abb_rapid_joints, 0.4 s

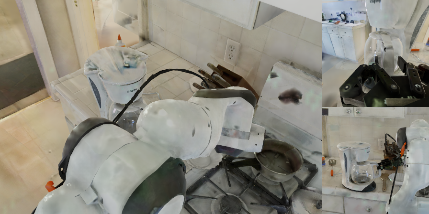R joints -10 22 -3 -107 70 83 46, 567 147 155, -12 97 -19, 99 13 2, 51. Camera 18 -226 816, 62 40 -68, 55 -84 0
MoveAbsJ [-9.6,21.9,-2.5,-107.3,70.2,82.5,46.5], vmax, fine, tool0;
g_MoveTo 50.6;

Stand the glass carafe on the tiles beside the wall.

MoveAbsJ [-9.5,20.6,-2.4,-108.3,71.4,82.7,48.7], vmax, fine, tool0;
g_MoveTo 10.0;
